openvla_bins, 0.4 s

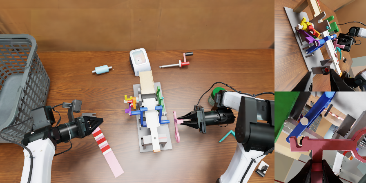R 175 118 772, -98 11 13, 12 99 3, 14. L -144 110 706, 80 -21 57, 54 -17 -82, 24. Camera 866, -1 -48 -88

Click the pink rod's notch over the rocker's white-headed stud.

119 128 129 127 128 130 0 128 128 128 128 128 128 63
